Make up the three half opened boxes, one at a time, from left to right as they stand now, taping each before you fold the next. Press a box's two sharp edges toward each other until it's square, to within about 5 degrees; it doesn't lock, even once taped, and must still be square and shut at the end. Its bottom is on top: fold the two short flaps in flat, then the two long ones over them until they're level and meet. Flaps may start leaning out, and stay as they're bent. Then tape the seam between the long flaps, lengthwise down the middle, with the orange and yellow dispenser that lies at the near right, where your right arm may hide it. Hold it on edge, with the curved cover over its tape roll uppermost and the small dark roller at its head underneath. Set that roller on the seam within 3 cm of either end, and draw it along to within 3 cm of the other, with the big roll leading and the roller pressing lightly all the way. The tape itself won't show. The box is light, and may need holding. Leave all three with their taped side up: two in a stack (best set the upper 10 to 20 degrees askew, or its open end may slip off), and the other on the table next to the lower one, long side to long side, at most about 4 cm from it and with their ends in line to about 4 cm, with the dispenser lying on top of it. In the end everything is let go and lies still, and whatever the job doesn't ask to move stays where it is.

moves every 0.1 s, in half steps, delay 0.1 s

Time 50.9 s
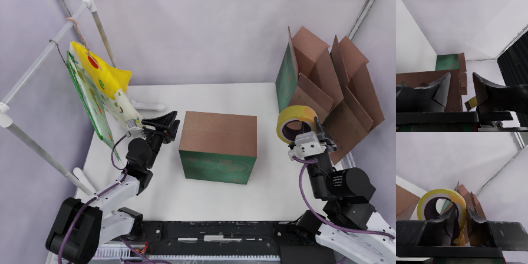C558 R571635346487473596578438493026 L473671378529492595499400492055

R498506500
R498506500
R498506500
R500506500
R500506500
R500506502
R500506502
R500506500
R500506500
R500506500
R467482508515492492490
R431456514530484489490
R396452521537478483490
R376452521540472480490
R376454515542474480490
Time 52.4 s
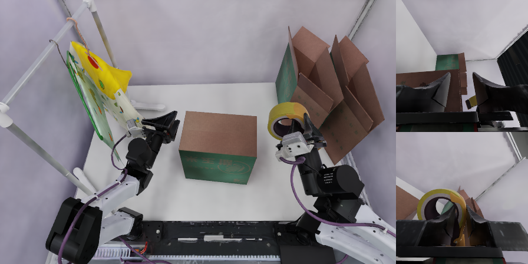C558 R561634350480469593574433493026 L473671378529492595499400492055

R384452507545476483490
R389456502546478485490
R393462499542480488490
R407474498535484494490
R417484497530488497490
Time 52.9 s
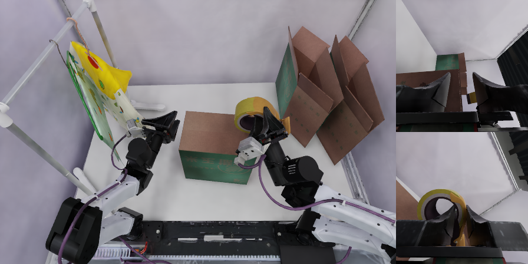C558 R534637356460461583560420492026 L473671378529492595499400492055

R429496494520490499490
R437504493516492500490
R462492488513494503490
R485480489512496507490
R504468489511498510490
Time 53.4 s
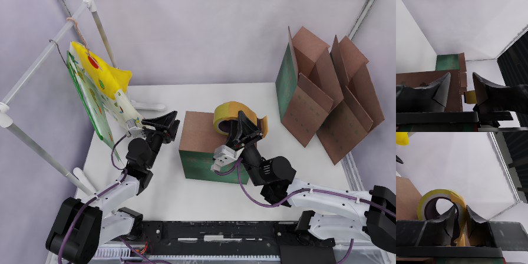C558 R522643357453461580555417492026 L473671378529492595499400492055

R508466490511500512490
R506470490510500508490
R506472490510500508490
R504478493508498506490
R501484496505498505490
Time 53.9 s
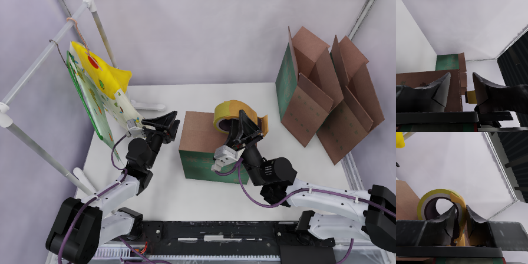C558 R523640356455456578558420488026 L473671378529492595499400492055

R499492496
R498496499
R496498499
R496500499
R496500499
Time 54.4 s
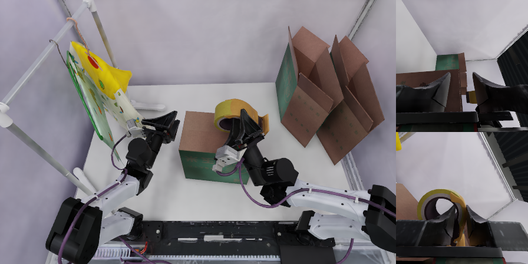C558 R523639355456455577560421488026 L473671378529492595499400492055

hold
hold
hold
R503520505488502501490 L505512505504494499500
R511540512478504503490 L511524510508488498500
R510554514475504500490 L514534515512484497500
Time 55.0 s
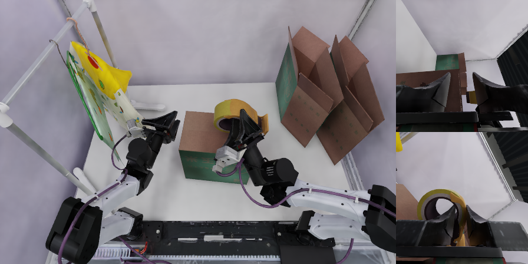C558 R522639355455455577559420488025 L474672378529492595498400492055

R511562514477506499490 L509532520518478496500
R513566513479508497490 L501512520525474494500
R513570511480508494490 L498496519531472493500
R511560512485508495490 L496476511529478491500
R511548510486506495490 L497466503523484492500
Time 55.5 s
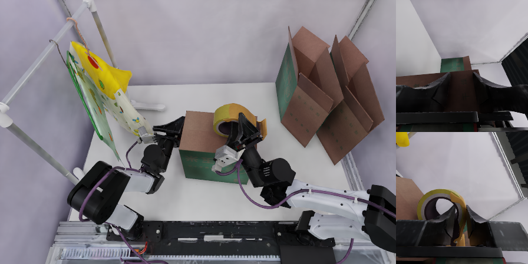C558 R522645357455462581559419495025 L479685382519489598500401489055

R487538505489500498490 L498462499517490494500
R462534503490494500490 L500466498514494497500
R439532504492494502490 L502476500510496498500
R421528506491494504490 L504482501508498498500
R416526510489494507490 L507484502506498499500
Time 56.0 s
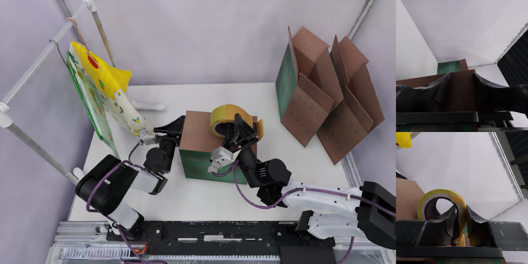C558 R516646357453461579558419494026 L479682381515484598499401484055

R420522511490496509490 L509486502506498501500
R425522512488498511490 L509486502
R425520512490500511490 L509486504
R425520512490500511490 L511486504
R425520512490500509490 L511486504
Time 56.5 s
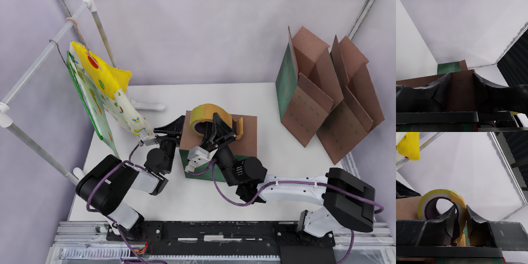C558 R502646358453459578560420495026 L478682381513483598499401483055

R427520513490500509490 L511488504
R425522512489500507490 L511488502
R425522512489500505490 L511488502504504499500
R425524512491500504490 L510488498504504499500
R425526512490500502490 L510490498504506499500
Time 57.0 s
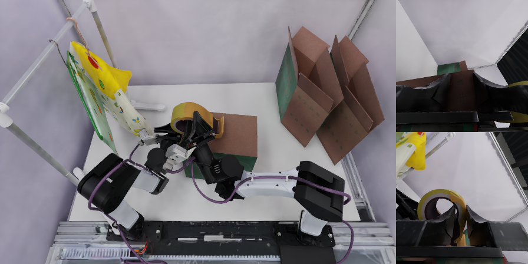C558 R487645359454458578562422494026 L479681382512483598500402482055

R423528512490500500490 L507492496
R423528512490500500490 L505494497
R421530513490500500490 L505494497
R419532513489500498490 L503496497
R419532515489502496490
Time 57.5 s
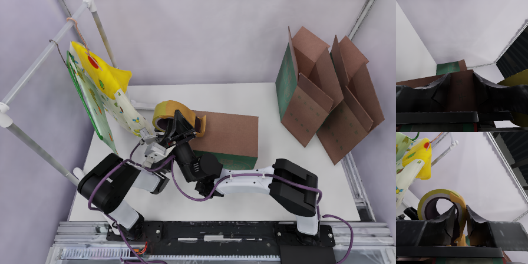C558 R473644361455455577565424494026 L480680381514481597499402481055

R443534512488502495490
R463534509488500495490
R473526498490494494490 L500502498
R477514497493492496490 L496502499
R481504496495494497490 L494502499
